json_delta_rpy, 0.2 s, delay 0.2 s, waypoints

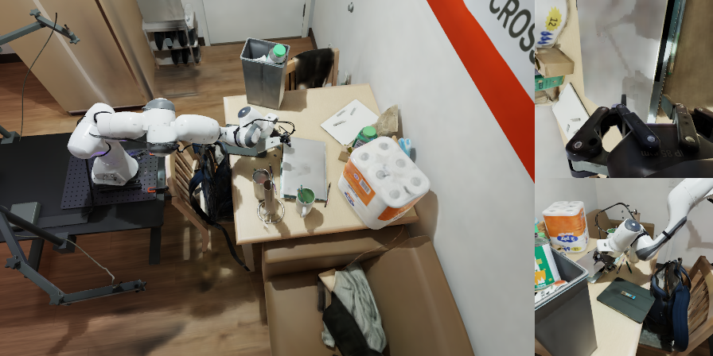R 826 27 67, 57 -8 -82, -81 10 -57, 58. Camera 608 -884 1504, 6 46 -89, 99 -13 1

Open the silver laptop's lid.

{"arm": {"position": {"x": -2.1, "y": 0.3, "z": -12.4}, "rotation": {"roll": 0.5, "pitch": -0.1, "yaw": -1.1}, "grip": 0.64}}
